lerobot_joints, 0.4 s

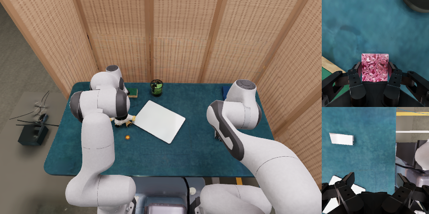R joints 1 -39 0 -155 0 112 45, 316 -247 293, -7 1 -100, -100 -1 7, 85. L joints 5 42 4 -100 -5 142 104, 654 347 16, 0 0 -100, -67 74 0, 52. Camera -148 37 1136, 57 2 -82, 7 -100 3
{"right_j1.pos": 1.1, "right_j2.pos": -39.4, "right_j3.pos": -0.4, "right_j4.pos": -154.9, "right_j5.pos": 0.0, "right_j6.pos": 111.5, "right_j7.pos": 45.3, "right_grip.pos": 100, "left_j1.pos": 4.6, "left_j2.pos": 42.2, "left_j3.pos": 3.9, "left_j4.pos": -100.2, "left_j5.pos": -4.6, "left_j6.pos": 142.4, "left_j7.pos": 104.2, "left_grip.pos": 62}

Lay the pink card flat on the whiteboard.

{"right_j1.pos": 1.1, "right_j2.pos": -39.4, "right_j3.pos": -0.4, "right_j4.pos": -154.9, "right_j5.pos": 0.0, "right_j6.pos": 111.5, "right_j7.pos": 45.3, "right_grip.pos": 100, "left_j1.pos": 4.2, "left_j2.pos": 39.2, "left_j3.pos": 4.3, "left_j4.pos": -100.8, "left_j5.pos": -3.9, "left_j6.pos": 139.6, "left_j7.pos": 104.1, "left_grip.pos": 15}
